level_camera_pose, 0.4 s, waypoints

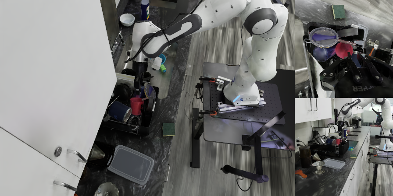R -47 937 586, -8 84 -53, -15 -54 -83, 26. Camera 1187, 0 86 50, 100 0 0
R488734397492584447485446417026

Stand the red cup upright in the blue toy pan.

R484748387488587452481451415026
